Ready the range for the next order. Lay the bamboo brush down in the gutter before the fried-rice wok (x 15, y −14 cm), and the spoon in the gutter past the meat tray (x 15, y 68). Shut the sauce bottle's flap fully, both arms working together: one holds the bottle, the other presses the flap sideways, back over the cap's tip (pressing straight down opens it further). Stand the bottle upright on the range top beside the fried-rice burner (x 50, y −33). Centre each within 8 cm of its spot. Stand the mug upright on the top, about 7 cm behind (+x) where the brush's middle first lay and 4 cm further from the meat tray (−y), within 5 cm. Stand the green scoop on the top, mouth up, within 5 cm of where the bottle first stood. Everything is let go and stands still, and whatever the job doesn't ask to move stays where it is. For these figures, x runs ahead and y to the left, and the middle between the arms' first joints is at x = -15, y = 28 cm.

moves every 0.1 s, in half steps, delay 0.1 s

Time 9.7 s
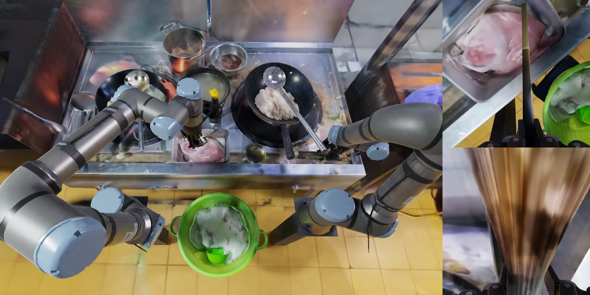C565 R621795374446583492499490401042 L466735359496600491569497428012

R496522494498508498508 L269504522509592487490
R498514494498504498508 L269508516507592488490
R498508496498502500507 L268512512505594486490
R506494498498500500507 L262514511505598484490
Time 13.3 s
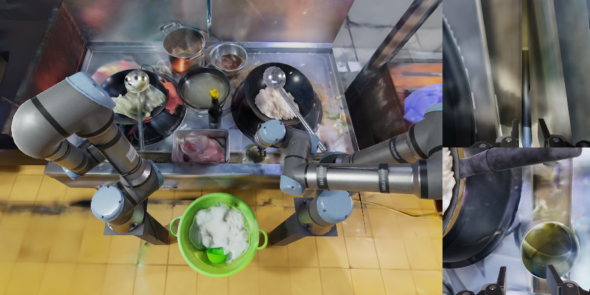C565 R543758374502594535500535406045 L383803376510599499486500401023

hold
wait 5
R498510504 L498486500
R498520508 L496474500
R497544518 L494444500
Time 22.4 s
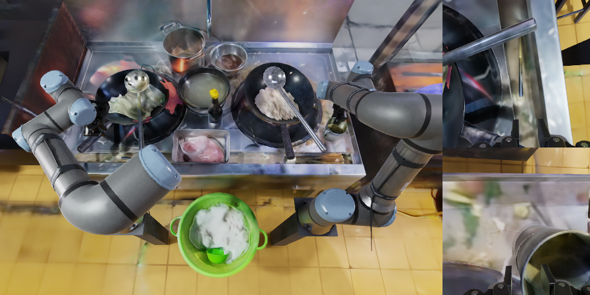C565 R644780417500598483500483402035 L380740376510599499486500401023

R497408516504496500500 L573442508
R487378519514482499500 L609420515
R477358519524468497500 L638406522500504500500
R461352516536450494508 L664404530500506502500
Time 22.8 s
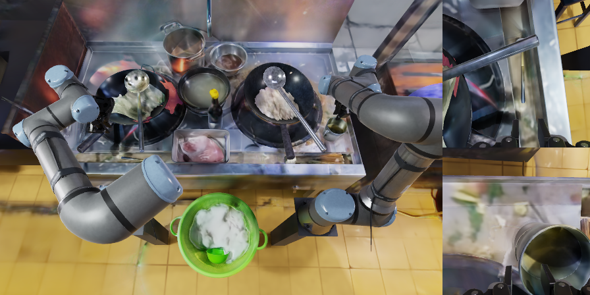C565 R643769418501599486504486401035 L390733377510599499486500401023

R449352511546436493508 L683406537500508502500
R430368504554428491511 L695420544500508504492
R416380501558422490511 L703432550500510506492
R392404497560418490511 L708448555500512506489
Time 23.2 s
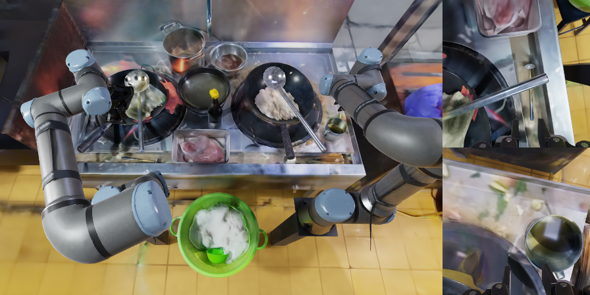C565 R636752420505600506530504405043 L411722382509600498482500402023

R373422492562418490506 L710460557502514508490
R351444487562416490508 L712468561502514508491
R335458482562416490506 L714474563502514508493
R324468481562416490507 L714478565502516508491
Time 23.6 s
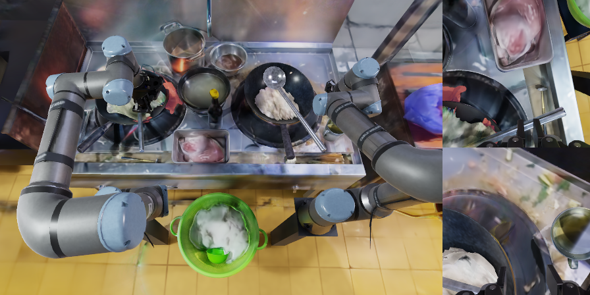C565 R620743419502595532561524424048 L436717390505600499477500403012

R318474477562416490505 L714480567502516508492
R316476477562416492506 L714482565502516508492
R314476475562416492505 L714484563502514508492
R314476475562416492506 L699494550502512506495
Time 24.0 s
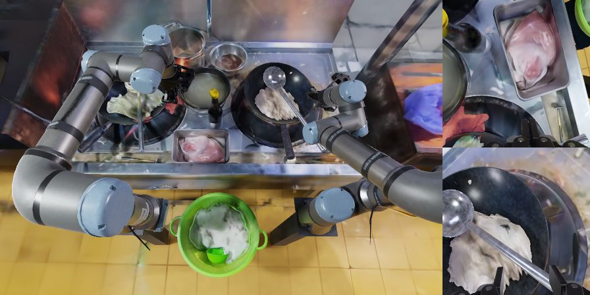C565 R598741417490583554583537458053 L462714398502600499471500404004

R312476473562416492500 L685502539500508504500
R312476473562416490507 L646510523500506504500
R312476473562416490505 L611512513
R312478471562416490506 L572510506
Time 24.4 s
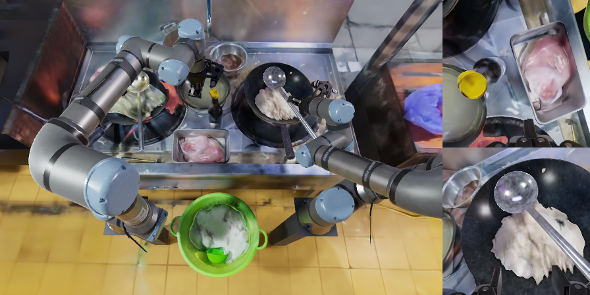C565 R575738414471568567592539500058 L482714402500600500467500406000

R312478471562416490505 L542508503
R312478469562416492506 L522506503
R312478469562416492500 L510504501
R312478469562416492507 L506502502
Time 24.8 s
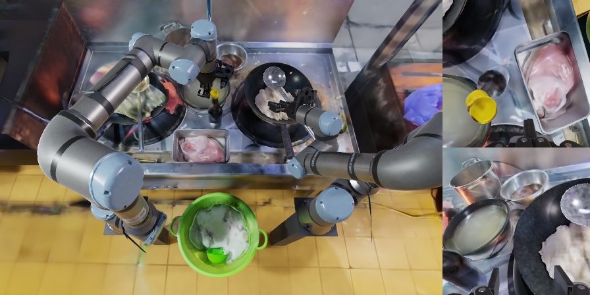C565 R552736412449552568586531541062 L487715403500600500467500406000

R312478469562416490505
R314482475560420492506
R318486479556424493505
R333498496546440493500
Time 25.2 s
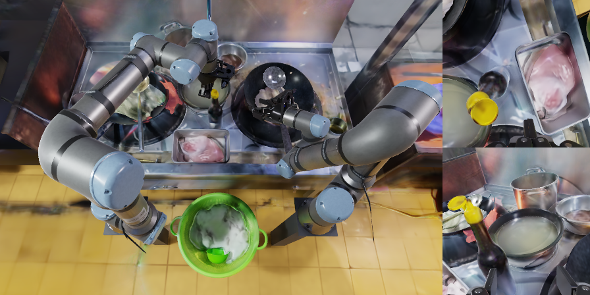C565 R530733408429539558567513573068 L488715403500600500467500406000

R346508511534454496500
R379514521522470497500
R405516526514482499500
R439514520508490500500
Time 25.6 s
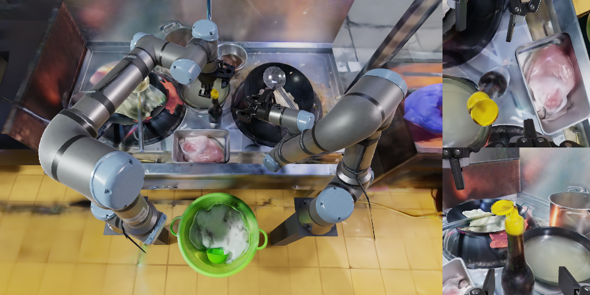C565 R513734410419533549552501585069 L488715403500600500467500406000

R463508512
R480504507
R488500503
R494500502
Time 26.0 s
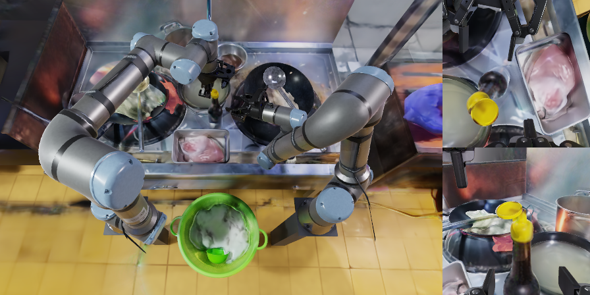C565 R509736411419533548551500586069 L488715403500600500467500406000

R496498500
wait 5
R490504507 L502512502500498500500
R483508511 L506524504500494500500
R459516525 L515548509500488500500
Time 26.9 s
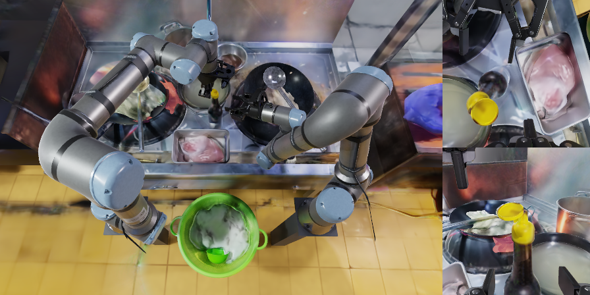C565 R508735412418532548550500586069 L488716403500600500467500406000

R440526534 L521570513500484500500
R424532543 L523574513500482500500
R417538549 L523570511500484500500
R424534543 L516552507500488500500
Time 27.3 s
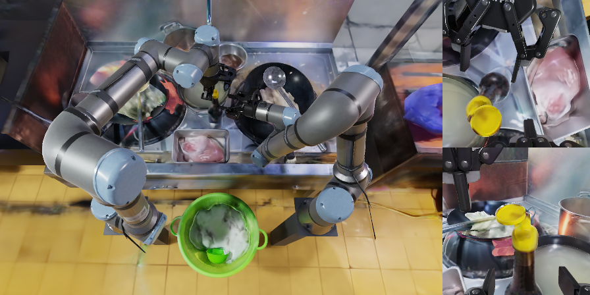C565 R500738416418532548550500586069 L490723405500600500473500404000

R436530538 L512534505500492500500
R456522527498502500460 L508520502
R473516518498502500460 L504510502
R485510509498502500460 L504506500
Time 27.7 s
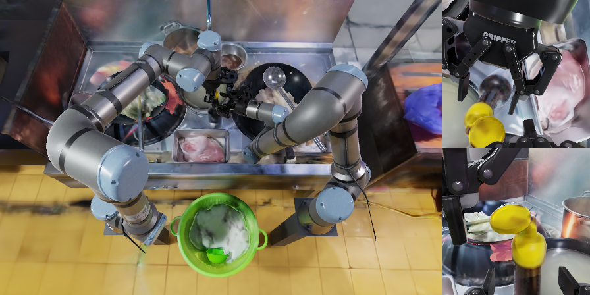C565 R493741420418532548550500586069 L491727405500600500477500403000

R492508504 L502504500
R496506502500500500460 L502504500
R500504502500500500460
R500502500500500498467
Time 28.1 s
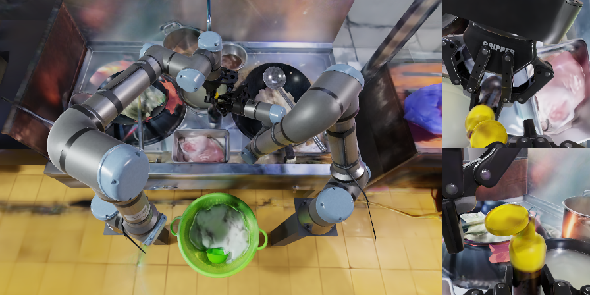C565 R492742420418532548551500586033 L491727405500600500477500403000

R502502500500500498468
R502502500500500498468
R502502500
R504502500
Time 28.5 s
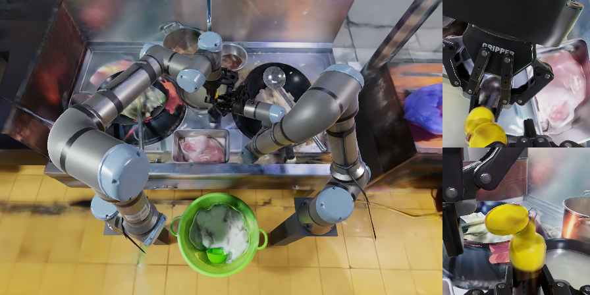C565 R492742421418532548551500586033 L491728405500600500477500403000

R504502500
R504502498
R504502498
R504502498
R504502498
R504502498
R504502498 L500496508
R504502500 L499496518
R502502500 L502490526
R502502500 L502488532
R502502498 L504484532
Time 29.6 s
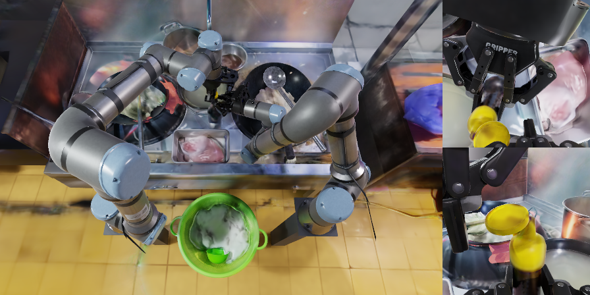C565 R492742421418532548551500586033 L491727407500600500477500403000

R502502498 L506482530
R504502498 L506482530
R504502498 L506484528
R504502498 L506486528
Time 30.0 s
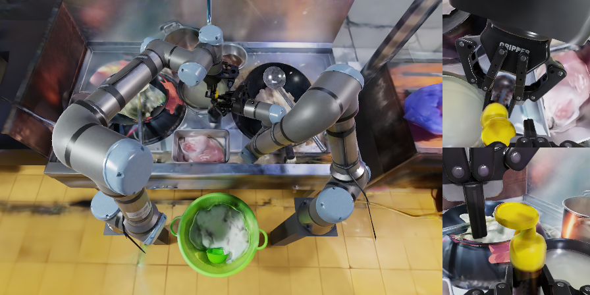C565 R492742421418532548551500586033 L492725410500600500477500403000

R504502498 L506488526
R504502498 L503490520
R504502498 L503494514
R504502498 L500496508
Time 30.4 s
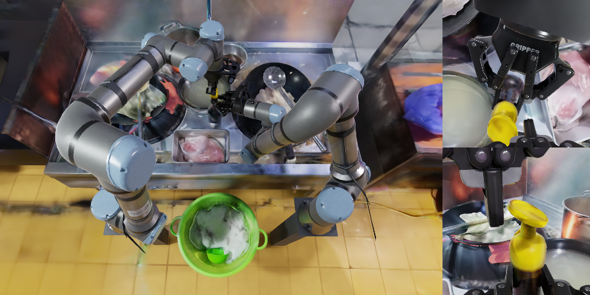C565 R492742421419532548551500586033 L493723413500600500477500403000

R502502498 L500498506
R502502498 L500498506
R502502498 L500500504
R502502498 L500500504
R502502498 L500500504
R502502496
R502502496
R502502496
R502502496
R502502496
R502502496
R502502496
R502502496 L498490494
R502502496 L495482486
R502502496 L476458467
R502502496 L459438450
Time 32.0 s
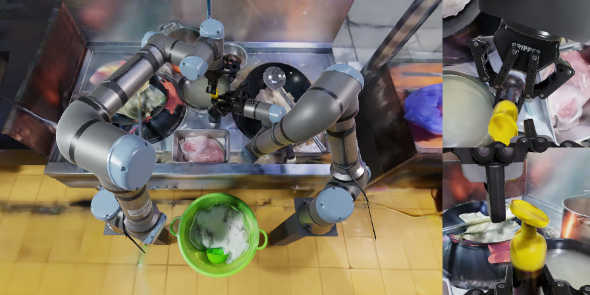C565 R492742421419532549551500586033 L492722412500600500477500403000

R502490498 L434434438498502500500
R502476498 L414436429
R504438502 L425460412492508496500
R504402506 L440484397488514495500
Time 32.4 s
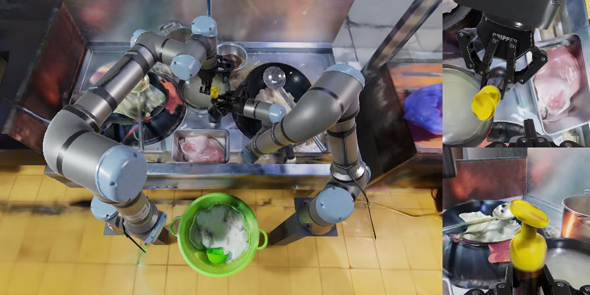C565 R492741421419533548551500586033 L484714405500600499476499403000

R508354507 L466516366479522491514
R513318509 L486540341473528490506
R523296511 L501558316467534488510
R533284512500502502490 L510568301465538486510
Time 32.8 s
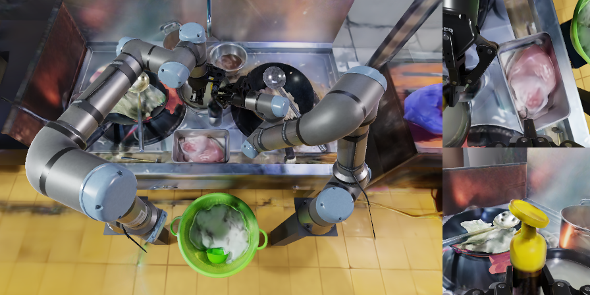C565 R492724422419533548551500586033 L480716389503599490467492406011

R563302518500508502490 L515576293463540486500
R592326522502514502490 L517582289461542484506
R636370532502522502490 L517594291461540484508
R671410540502530502490 L517602295461540484508
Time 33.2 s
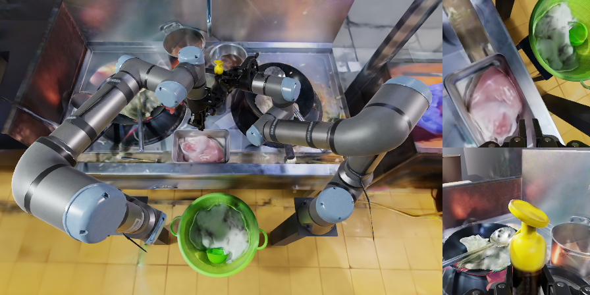C565 R500702425421533551554500584033 L482726364506596474451480415010

R699444546502536502490 L516616303463538486511
R717470549500540500490 L514626309465538486508
R725484550500542500490 L513638319467536488508
R731490550500542500490 L511648327467536488506
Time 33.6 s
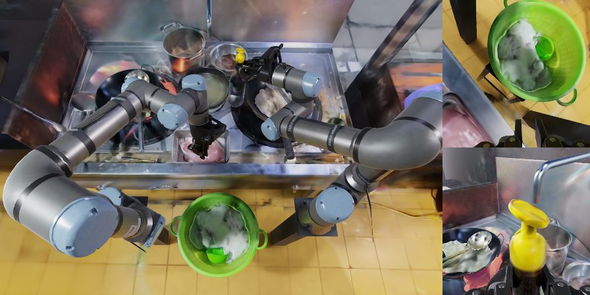C565 R523696431429533562566500575033 L485740341506591459437471428020

R733494550500544500490 L510660337469534488506
R733494550502544500490 L509668345471532490506
R735496550502544500490 L509676353471530490506
R735496550502544500490 L507680359473528490506
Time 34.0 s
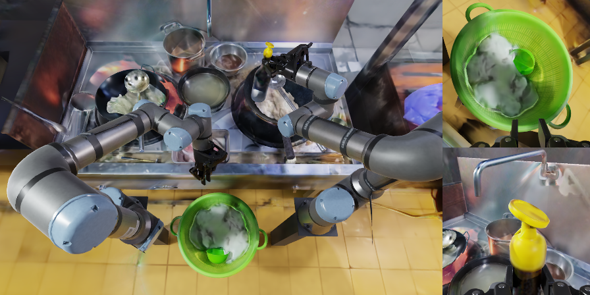C565 R551696437442533574579500562033 L486759322503585447426466442026

R735494550502542500490 L508684363473528490506
R733494550502542500490 L506684365473528490505
R733494550502542502490 L506686365473528490506
R733494550502542500490 L506686365473528490505
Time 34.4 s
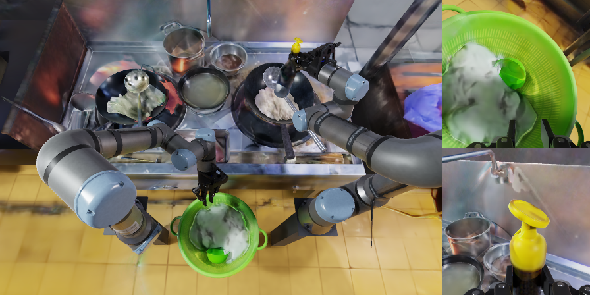C565 R579696444456533584589500547033 L487781306500578437418464455031

R733494550502542500490 L506684367473528490506
R733492550502542500490 L504684368473528492506
R733492550502542500490 L503668378475526491505
R733494550502544500490 L501654390478524493500
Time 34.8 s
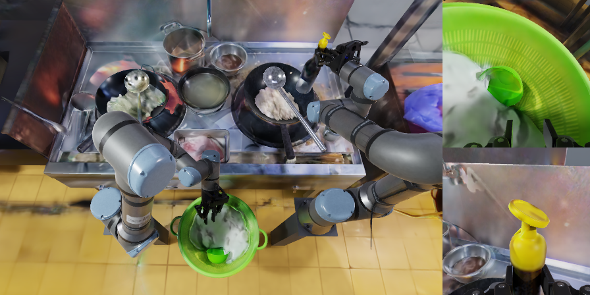C565 R607696451472533590595500530033 L489804291496571429412463469037

R731498548502542500490 L501620414484518493500
R731502548502542500490 L502592434488514495500
R715528545502540500490 L501560456492508496500
R697552542502536500490 L500536474496506498500
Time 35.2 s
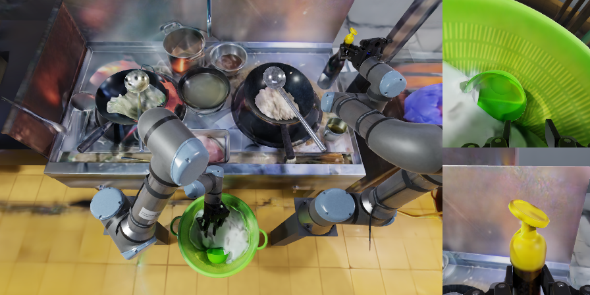C565 R634697457488533594599500513033 L489818281492566425409464478039

R654592533502528500490 L499518486
R618628527502522500490 L500510492
R577656517502514500490 L500504496
R547674511502508500490
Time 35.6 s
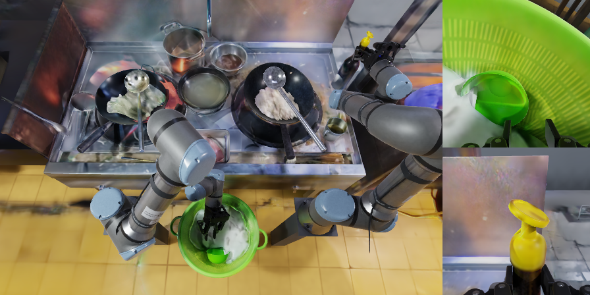C565 R652709462499533594600500501033 L489820279491565425409464480039

R526676504
R512674501
R506644498
R504614498
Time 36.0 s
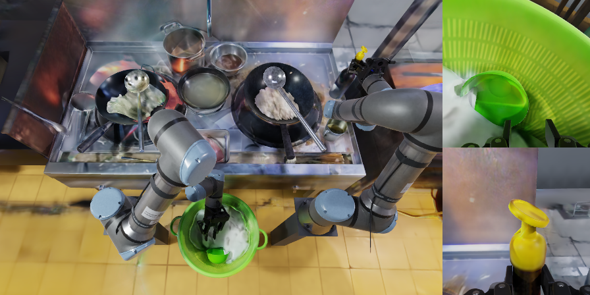C565 R655730463500533595600500500033 L489820279491565425409464480039

R502582496
R502558496
R502536496500500500534
R502522496500500500534
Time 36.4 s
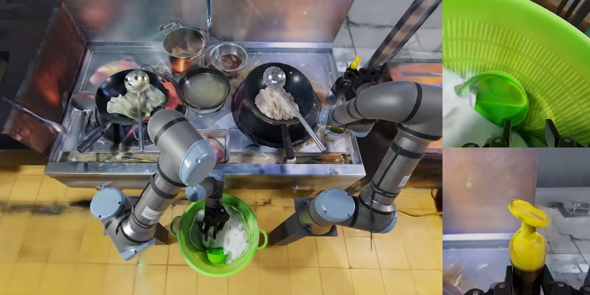C565 R655741463500533595600500500033 L489820279491565425409464480039

R502510496500500500534
R502502496502500500534
R502502496500500500534
R500500496500500500518
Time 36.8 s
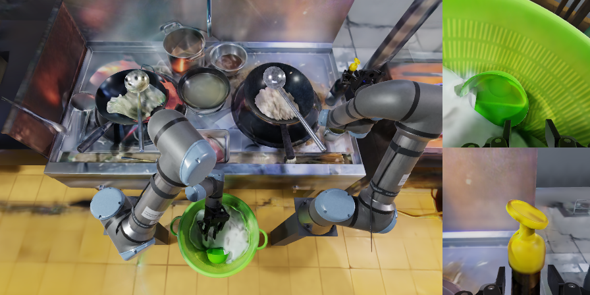C565 R655742463500532595600500499064 L489820279491565425409464480039

hold
hold
hold
hold
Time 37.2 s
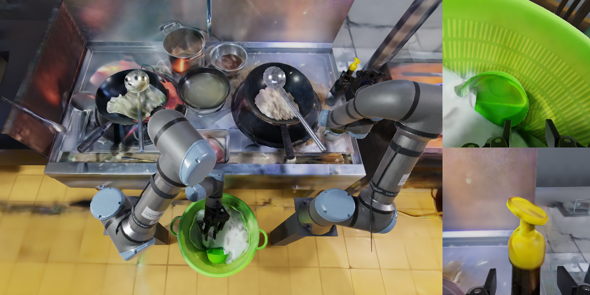C565 R655742463500533594600500499067 L489820279491565425409464480039

hold
hold
hold
hold
